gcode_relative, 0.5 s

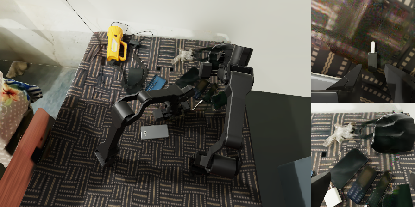R 367 -245 314, 77 2 -64, 1 -100 -2, 86. L 257 -72 34, 5 1 -100, 43 -90 2, 24. Camera -164 -16 897, 50 3 -87, 10 -99 2

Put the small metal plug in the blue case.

T1 G91 G1 X0.2 Y0.0 Z-0.4
T2 G91 G1 X0.4 Y0.0 Z-14.1 A0.4 B-0.2 C0.0 S18.0
